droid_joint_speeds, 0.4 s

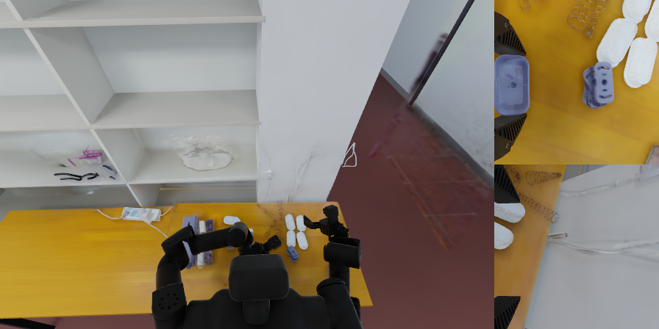R joints 3 -14 -21 -140 11 73 49, 488 -338 138, 80 23 -55, 28 -96 1, 108. L joints -62 22 -77 -112 112 69 54, 283 -104 32, 15 -35 -93, -93 -38 0, 73. Camera -107 20 1170, 68 -2 -73, -5 -100 -1

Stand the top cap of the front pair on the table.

[0.00, 0.00, 0.00, 0.00, 0.00, 0.00, 0.00, 0.00, 0.00, 0.00, 0.01, 0.00, 0.00, -0.01, 0.00, 0.65]
